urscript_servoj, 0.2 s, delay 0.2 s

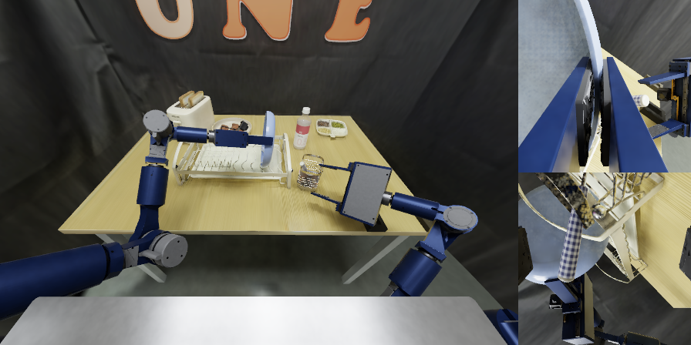R joints -86 100 129 -131 68 105 74, 509 -200 107, 63 73 -28, -61 24 -75, 86. L joints -130 -118 92 -87 -45 86 19, 604 -34 191, 20 -96 -21, -83 -28 49, 4. Torso joints 323. Base. Head 0 44. Camera 118 -1 512, 72 -1 -69, 0 -100 1
servoj([-1.4978, 1.7369, 2.2545, -2.2925, 1.1837, 1.8262, 1.2933]) # right
rq_move(0) # right
servoj([-2.2743, -2.0557, 1.6127, -1.5242, -0.7914, 1.4945, 0.3240]) # left
rq_move(244) # left
set_torso([0.323])
set_base([0.000, 0.000, 0.0000])
set_head([0.0001, 0.7661])

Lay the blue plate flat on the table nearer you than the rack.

servoj([-2.2619, -2.0526, 1.5847, -1.5282, -0.8298, 1.4895, 0.3393]) # left
rq_move(255) # left
set_base([0.000, 0.000, 0.0003])
set_head([0.0000, 0.7649])
